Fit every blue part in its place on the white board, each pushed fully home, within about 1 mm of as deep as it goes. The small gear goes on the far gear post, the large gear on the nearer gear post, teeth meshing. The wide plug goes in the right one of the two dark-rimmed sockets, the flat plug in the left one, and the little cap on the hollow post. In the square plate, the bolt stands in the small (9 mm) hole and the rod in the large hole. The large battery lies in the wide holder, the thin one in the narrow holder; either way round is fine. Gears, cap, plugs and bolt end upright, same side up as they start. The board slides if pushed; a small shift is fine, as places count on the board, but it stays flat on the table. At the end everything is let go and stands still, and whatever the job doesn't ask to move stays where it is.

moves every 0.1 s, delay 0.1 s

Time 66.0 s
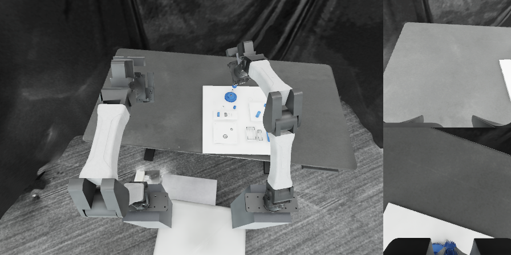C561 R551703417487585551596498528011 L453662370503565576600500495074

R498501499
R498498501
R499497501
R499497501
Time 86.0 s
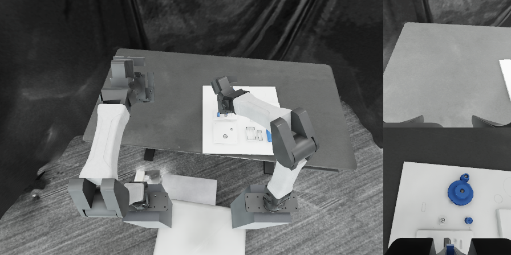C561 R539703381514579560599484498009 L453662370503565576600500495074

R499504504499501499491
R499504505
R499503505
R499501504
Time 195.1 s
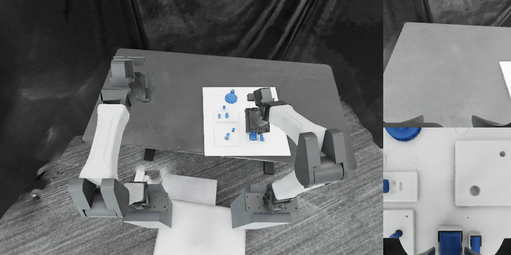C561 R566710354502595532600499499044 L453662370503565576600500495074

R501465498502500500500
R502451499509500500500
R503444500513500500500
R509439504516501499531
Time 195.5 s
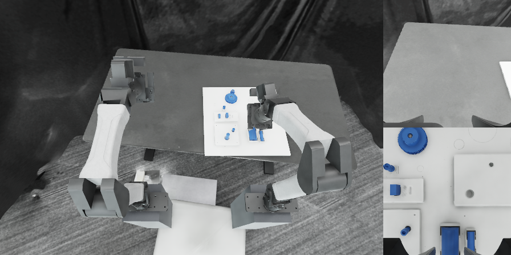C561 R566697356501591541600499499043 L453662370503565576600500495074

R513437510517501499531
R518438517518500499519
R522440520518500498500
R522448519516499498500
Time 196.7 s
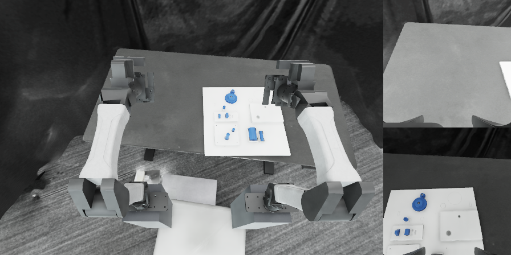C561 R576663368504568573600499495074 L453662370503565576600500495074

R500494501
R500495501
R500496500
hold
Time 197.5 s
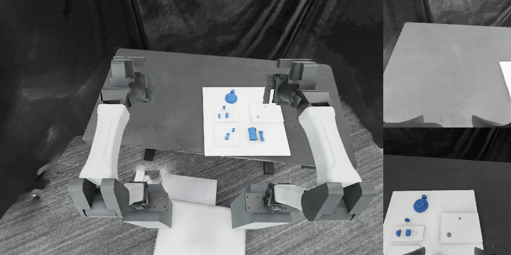C561 R576661369502567574600499498074 L453662370503565576600500495074

hold
hold
hold
hold
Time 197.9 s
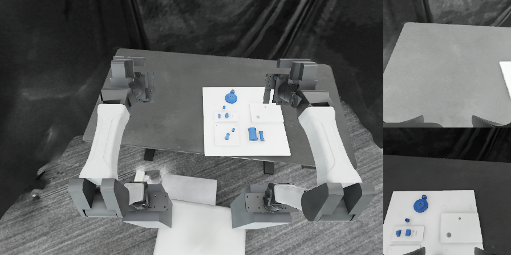C561 R576661369502567574600499498074 L453662370503565576600500495074

hold
hold
hold
hold
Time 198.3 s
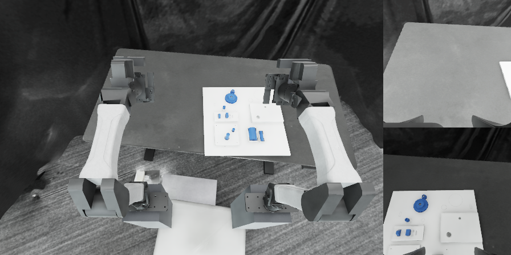C561 R576661369502567574600499498074 L453662370503565576600500495074

done
